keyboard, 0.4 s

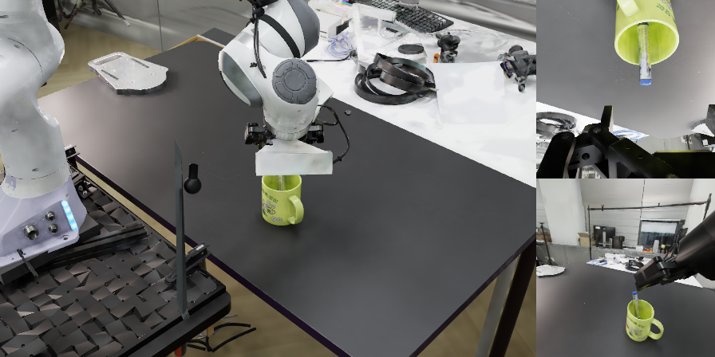R 30 703 1091, -3 76 65, -100 0 -4, 88. Camera 907, 0 59 81, 100 0 0

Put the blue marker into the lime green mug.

-
